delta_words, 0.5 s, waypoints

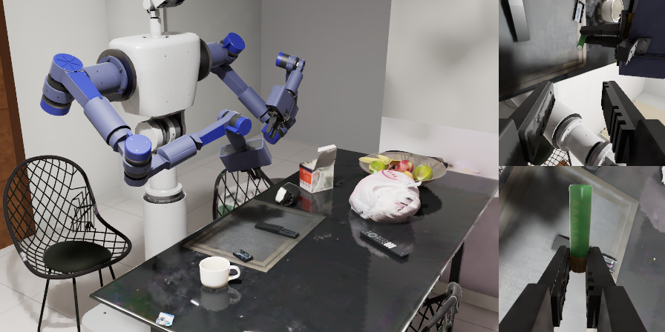R 23 677 1758, 33 83 45, 94 -27 -20, 9. L 75 562 1881, -40 71 -58, -40 -70 -59, 28. Camera 891, 0 34 94, 100 0 0

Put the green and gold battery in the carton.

R right 44 up 82 away 70 tipaway 11 cw 2 tipright 3 close 9 L right 0 tipaway 0 open 1
